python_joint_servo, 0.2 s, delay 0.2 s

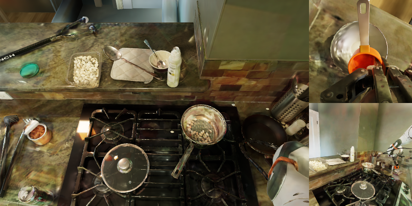R joints -28 19 -24 -108 -12 122 -74, 333 -506 122, -28 -14 -95, -48 88 1, 6. Camera 230 0 875, 54 4 -84, 6 -100 -1
arm.servo_j([-0.489, 0.332, -0.425, -1.892, -0.206, 2.126, -1.297])
arm.gripper.move(0.006)

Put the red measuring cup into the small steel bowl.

arm.servo_j([-0.486, 0.365, -0.428, -1.844, -0.230, 2.115, -1.288])
arm.gripper.move(0.000)
